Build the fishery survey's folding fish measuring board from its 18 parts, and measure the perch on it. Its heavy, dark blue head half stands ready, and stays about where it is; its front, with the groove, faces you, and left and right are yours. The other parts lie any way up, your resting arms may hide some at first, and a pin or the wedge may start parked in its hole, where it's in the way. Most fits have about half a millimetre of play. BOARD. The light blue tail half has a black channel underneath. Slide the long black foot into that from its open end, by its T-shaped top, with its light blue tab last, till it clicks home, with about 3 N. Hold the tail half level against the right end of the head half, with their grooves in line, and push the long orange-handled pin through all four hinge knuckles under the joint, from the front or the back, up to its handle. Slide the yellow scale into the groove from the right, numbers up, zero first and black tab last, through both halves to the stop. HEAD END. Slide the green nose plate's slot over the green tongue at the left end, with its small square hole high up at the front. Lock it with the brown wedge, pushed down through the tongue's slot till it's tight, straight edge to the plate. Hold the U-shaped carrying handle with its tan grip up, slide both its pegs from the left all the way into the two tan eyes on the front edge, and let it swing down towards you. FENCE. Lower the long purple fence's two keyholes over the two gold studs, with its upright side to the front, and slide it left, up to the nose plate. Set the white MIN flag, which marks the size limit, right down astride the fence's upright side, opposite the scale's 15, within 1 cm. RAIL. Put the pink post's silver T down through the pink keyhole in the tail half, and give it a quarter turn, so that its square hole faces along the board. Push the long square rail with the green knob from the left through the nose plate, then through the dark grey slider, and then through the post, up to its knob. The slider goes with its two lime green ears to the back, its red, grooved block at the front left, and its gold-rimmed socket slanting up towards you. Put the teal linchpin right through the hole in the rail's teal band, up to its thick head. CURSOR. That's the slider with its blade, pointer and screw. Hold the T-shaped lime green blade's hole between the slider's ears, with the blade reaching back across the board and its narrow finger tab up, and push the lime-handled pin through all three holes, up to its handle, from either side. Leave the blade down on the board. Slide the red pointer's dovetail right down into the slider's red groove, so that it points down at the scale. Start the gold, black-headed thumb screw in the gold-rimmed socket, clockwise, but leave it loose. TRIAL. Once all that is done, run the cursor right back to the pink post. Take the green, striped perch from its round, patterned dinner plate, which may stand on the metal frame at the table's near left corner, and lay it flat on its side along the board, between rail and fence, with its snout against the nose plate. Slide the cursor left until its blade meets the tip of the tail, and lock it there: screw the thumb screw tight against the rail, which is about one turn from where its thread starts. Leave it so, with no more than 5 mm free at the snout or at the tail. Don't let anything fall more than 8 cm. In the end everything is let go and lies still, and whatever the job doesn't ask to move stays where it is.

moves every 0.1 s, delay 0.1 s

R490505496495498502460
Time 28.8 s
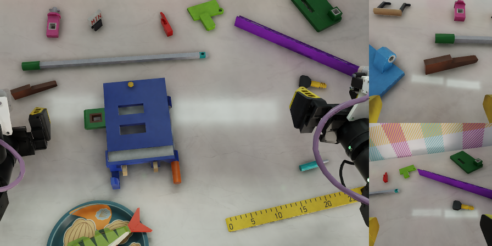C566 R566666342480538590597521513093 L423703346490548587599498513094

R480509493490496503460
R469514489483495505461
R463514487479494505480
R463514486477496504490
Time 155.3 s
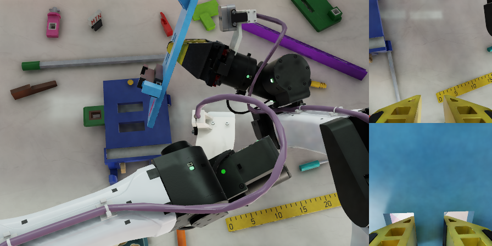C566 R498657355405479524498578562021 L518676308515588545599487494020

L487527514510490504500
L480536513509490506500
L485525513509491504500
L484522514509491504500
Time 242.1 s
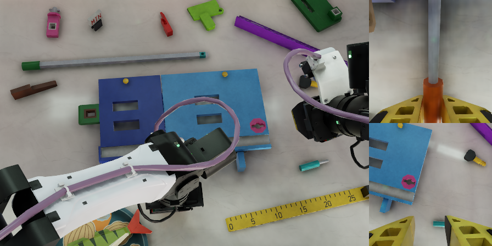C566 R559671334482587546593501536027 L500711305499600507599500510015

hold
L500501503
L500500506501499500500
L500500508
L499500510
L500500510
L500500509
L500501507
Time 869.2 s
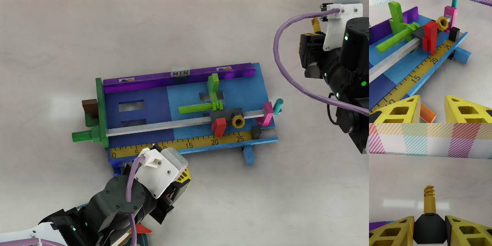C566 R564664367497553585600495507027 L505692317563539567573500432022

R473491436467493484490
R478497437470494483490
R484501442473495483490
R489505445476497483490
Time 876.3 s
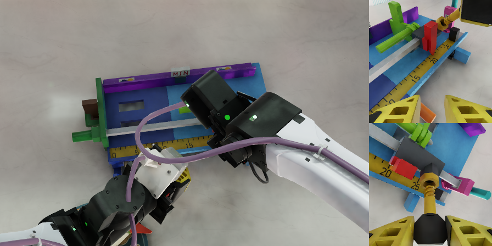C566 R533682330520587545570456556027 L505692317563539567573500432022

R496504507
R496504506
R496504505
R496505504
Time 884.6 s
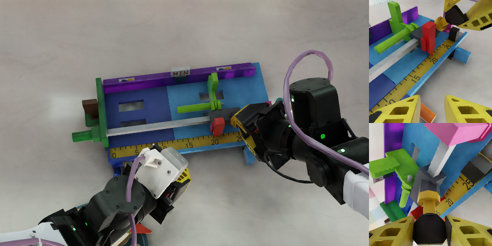C566 R532687333449571549539570440027 L505692317563539567573500432022

R501500502495521519490
R500500501495521520490
R501500501495521520490
R501500501495521519490
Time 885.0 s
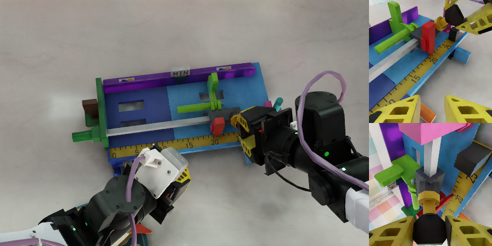C566 R532687333446562557513573433027 L505692317563539567573500432022

R501500501495519516490
R501500501496517514490
R503500502497513508490
R503500502498509503490
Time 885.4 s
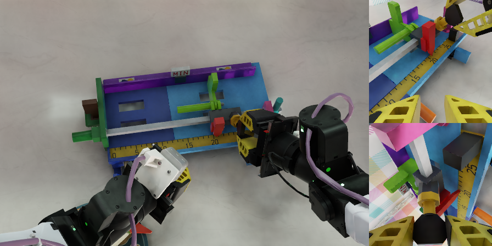C566 R532687333445555563489570430027 L505692317563539567573500432022

R502500502498506500490
R502501501499505499490
R502500501499504498490
R502501501500504498490
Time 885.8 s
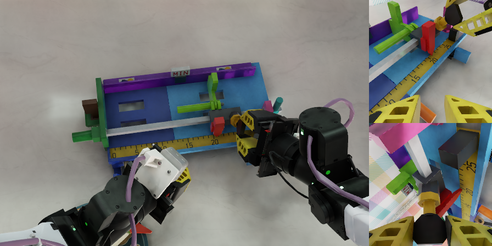C566 R532687333445554564484568429027 L505692317563539567573500432022

R503501501500503498490
R503501501499503498490
R503501501500502497490
R502501500500502497490
R503501501500502498490
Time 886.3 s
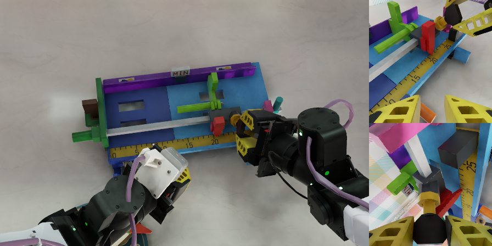C566 R532687333446554565483568429027 L505692317563539567573500432022

R503501501499502498490
R503501500499502498490
R502501500
R503500501
R503500501
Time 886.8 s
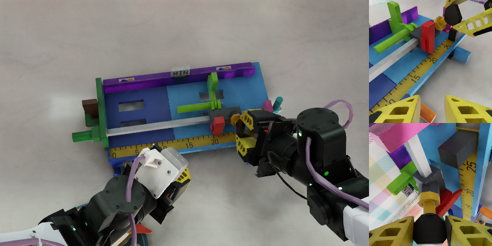C566 R532687333446554565483569429027 L505692317563539567573500432022

R503501500
R503500500499502498514
R503500500499502498514
R502501500499501499513
R497498498
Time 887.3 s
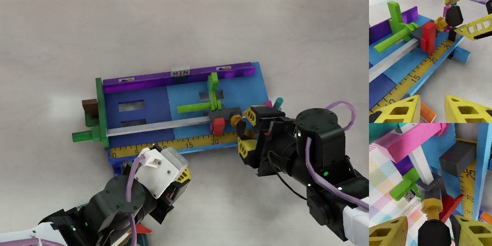C566 R533688334451555567483569430040 L505692317563539567573500432022

R494496497500496502500
R493496497500496502500
R498491492500496502500
R504486488500497502500
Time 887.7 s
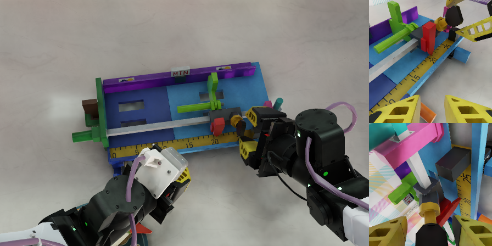C566 R534689334452557567483569429041 L505692317563539567573500432022

R508481483501497502500
R511481480501497502500
R507487483502494493489
R502493487503490485489
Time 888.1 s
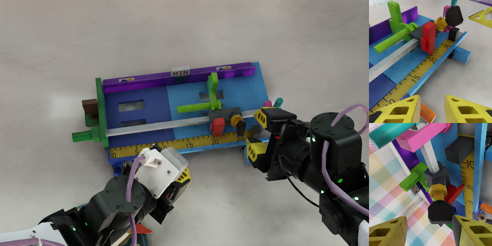C566 R537682330450554568482570431038 L505692317563539567573500432022

R498496491504488479494
R497491496507487477500
R497490497509487475500
R499491498509488474500
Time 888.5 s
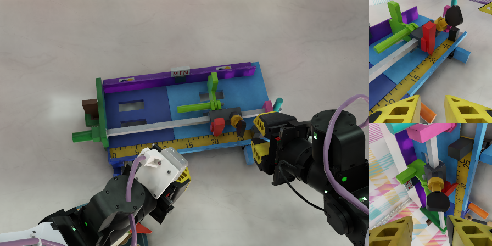C566 R536679328453559565500574433030 L505692317563539567573500432022

R500492498509488473500
R501493498509488473500
R501495498509487473500
R500498499508487473500
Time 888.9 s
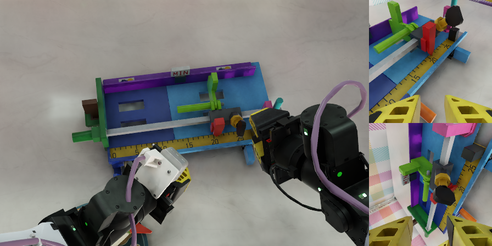C566 R535676327459563566524577441030 L505692317563539567573500432022

R500499499508487472500
R500500500508487472500
R500501500508487472500
R501502501507487472500
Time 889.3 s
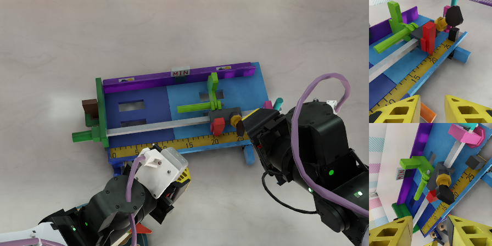C566 R534674326465567566549573452030 L505692317563539567573500432022

R500503501507487472500
R500503501507487472500
R501504501507487473500
R501504501507487473500
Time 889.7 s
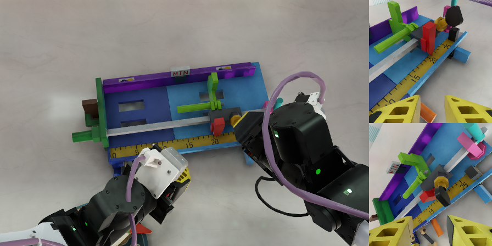C566 R533675326472570566570562464030 L505692317563539567573500432022

R502505502507486473500
R501505502507486472500
R501507503507486472500
R501507503507486472500
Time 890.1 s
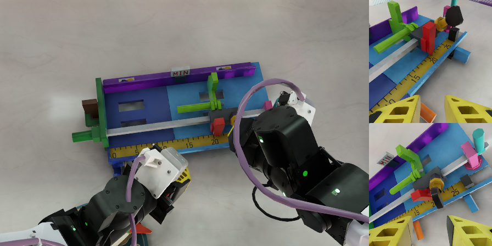C566 R533676325479571567586545478030 L505692317563539567573500432022

R502508503506487474500
R503508503506487475500
R503506503505491481500
R502504503504494487500
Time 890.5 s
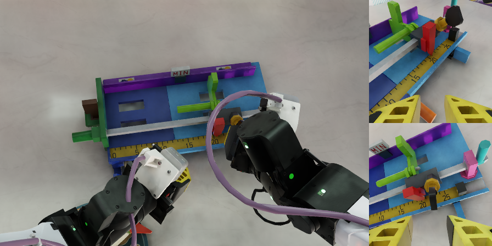C566 R533678326486572568596527492030 L505692317563539567573500432022

R502503503502497492500
R501503502502498494500
R501504502501499495500
R501504502501499495500
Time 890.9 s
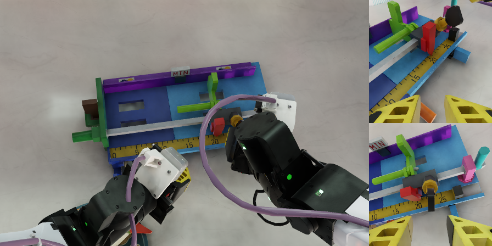C566 R534678326488571569598521495030 L505692317563539567573500432022

R500503502501499497500
hold
hold
hold
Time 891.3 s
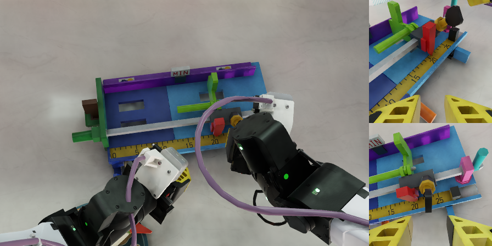C566 R534679326490571569598517496030 L505692317563539567573500432022

hold
hold
hold
hold
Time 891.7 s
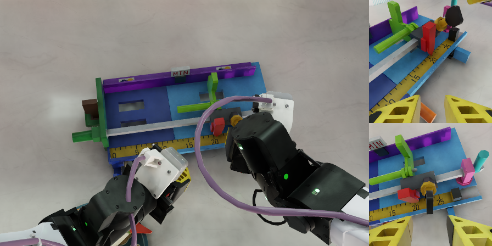C566 R534679327490571570598518497030 L505692317563539567573500432022

R500502499
R500502499
R500502499 L498496503500502507500
L497493507499504514500
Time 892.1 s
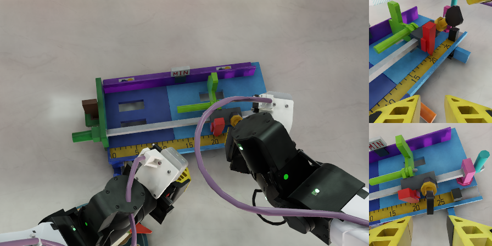C566 R534679327490571570598518497030 L505692317563540567573500432022

L495488512499507519500
L493484517499508522500
L487491520497511525500
L483499520494513527500
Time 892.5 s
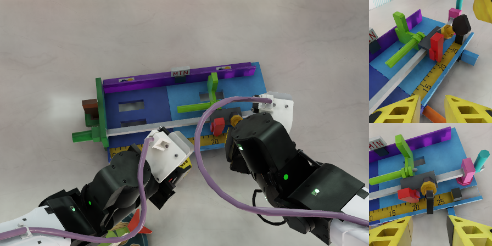C566 R534679327490571570598518497030 L504686323559547565570510430022

L478504523492515528500
L477506525490516527500
L484513512490514521500
L484522511488515520500
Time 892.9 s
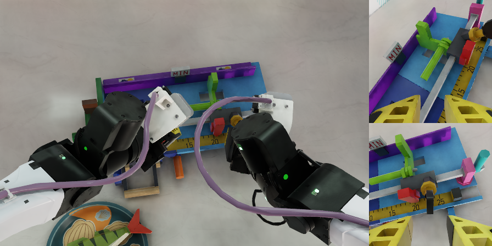C566 R534679327490571570598518497030 L499679336553560560562522424022

L482524512486516520500
L486518515488515517500
L482513521488514515500
L481515519486516515500
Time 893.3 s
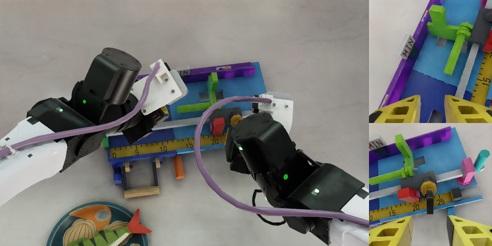C566 R534679327490571570598518497030 L494681344548572550551524417022

L484516516486515513500
L482519514485515512500
L484521507484516511500
L487520505484515509500
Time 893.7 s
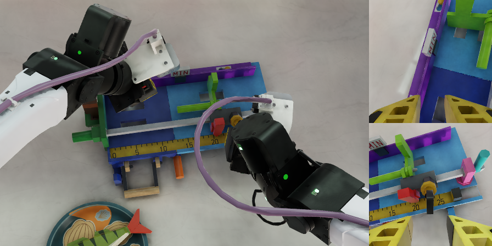C566 R534679327490571570598518497030 L489681355545579541540523411022

L487521502484514508500
L488522497484513506500
L490521494485512505500
L492520492485511504500
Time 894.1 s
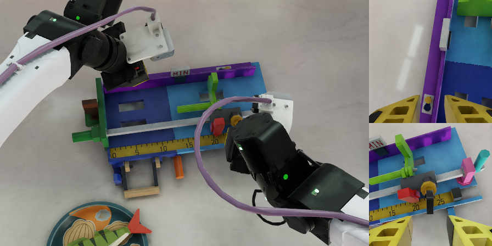C566 R534679327490571570598518497030 L486683362544585530530518406022

L494517490487509503500
L495517489487509502500
L495519488486509502500
L495520490485509501500
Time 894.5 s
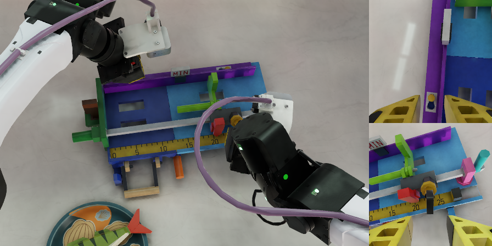C566 R534679327490571570598518497030 L485685363543587523524514404022

L494521490485509501500
L494520487486507501500
L496516484488505501500
L497513483489504500500
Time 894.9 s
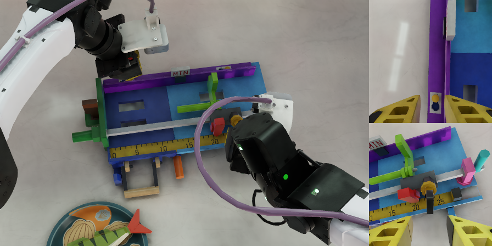C566 R534679327490571570598518497030 L484687365544588516519509402022

L498511485490504500500
L499510487491503500500
L499511488492503500500
L498511489492502500500
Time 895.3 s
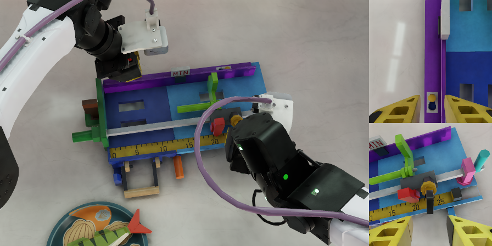C566 R534679327490571570598518497030 L484688364544589513517506402022

L497509491494501500500
L498505494496501500500
L499501498
hold
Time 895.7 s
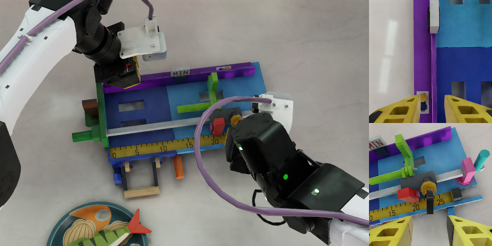C566 R534679327490571570598518497030 L483690361545589507515500401022

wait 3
L504504500
L508510498
L510514499
L510519499
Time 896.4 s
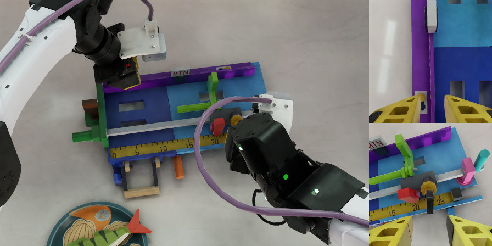C566 R534679327490571570598518497030 L483691361545589506515500401022

L509516500
L511516500
L512515500
L513516500
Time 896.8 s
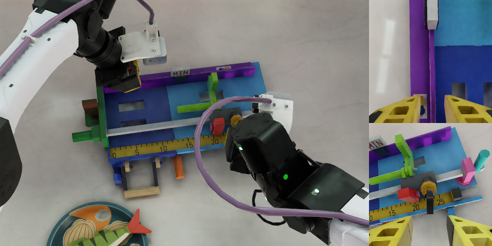C566 R534679327490571570598518497030 L484694361545589506515499401022

L511514500
L510514500
L510514500
L511515500
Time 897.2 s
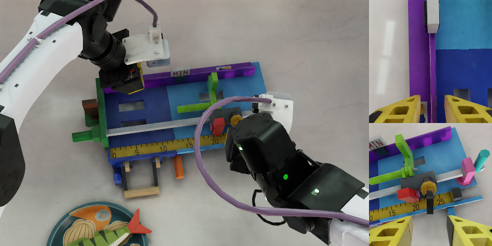C566 R534679327490571570598518497030 L485696361545589506515499401022

L510514499
L509512498
L507510498
L507508498
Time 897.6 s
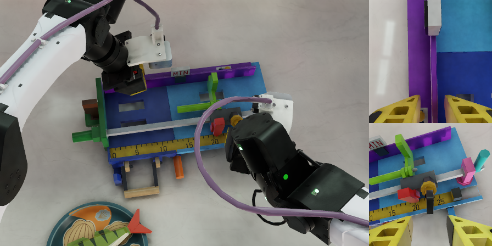C566 R534679327490571570598518497030 L486698362545589506514499401022

L507508498
L507507498
L506505499
L503502501
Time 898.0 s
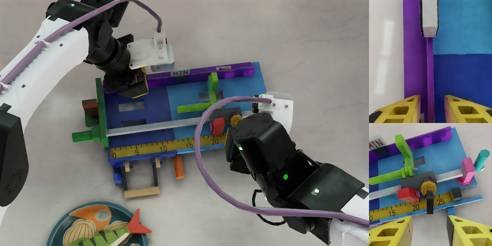C566 R534679326490571570598518497030 L487699361545589505515499401022

L500501502
L498501502
L497500501
L498499501
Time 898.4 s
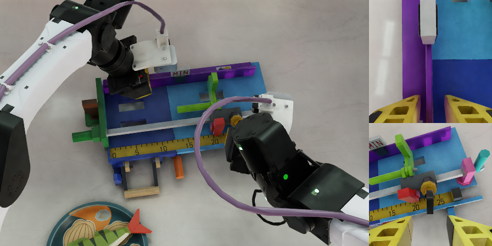C566 R534679326490571570598518497030 L488700361545589506515499401022

L498499501
hold
hold
L499499500500500501495
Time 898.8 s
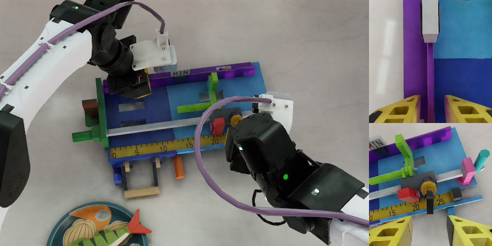C566 R534679326490571570598518497030 L488700361544589507516500401022

L499499500500500501495
L499498500500500501495
L500498500499500500495
L500498500499500500495
